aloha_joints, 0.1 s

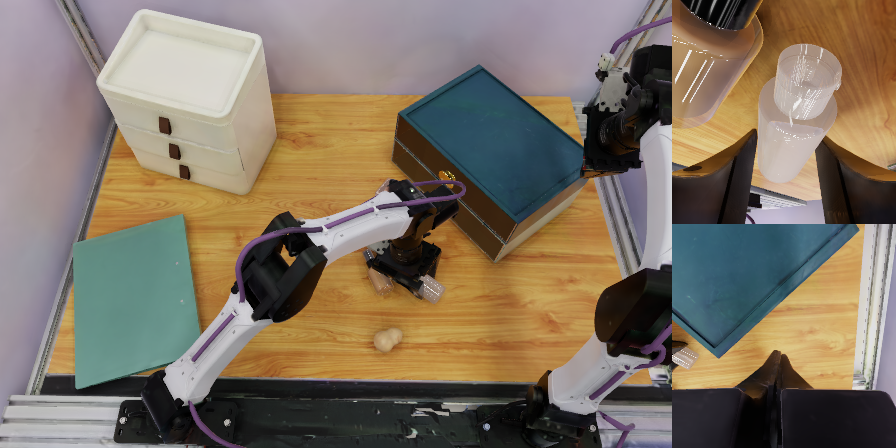R joints -11 97 108 -73 -4 -6, 363 -370 267, 48 -3 -88, -6 -100 0, 0. L joints -53 143 122 -66 5 -112, 266 -129 19, -5 -10 -99, 85 -52 1, 43. Camera -155 30 960, 51 1 -86, 2 -100 0
[-0.918, 2.498, 2.127, -1.151, 0.094, -1.950, 0.51, -0.194, 1.697, 1.888, -1.270, -0.068, -0.113, 0.00]

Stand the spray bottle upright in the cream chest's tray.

[-0.917, 2.495, 2.208, -1.242, 0.097, -1.949, 0.44, -0.194, 1.697, 1.888, -1.270, -0.068, -0.113, 0.00]
